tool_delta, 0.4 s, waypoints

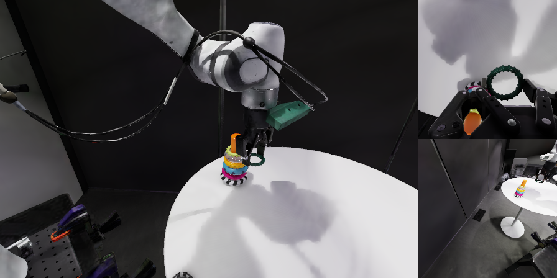R 128 340 503, 2 100 1, -75 2 -66, 63. Camera 528, -1 48 88, 100 1 0

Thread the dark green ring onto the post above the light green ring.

R434464439497498501460
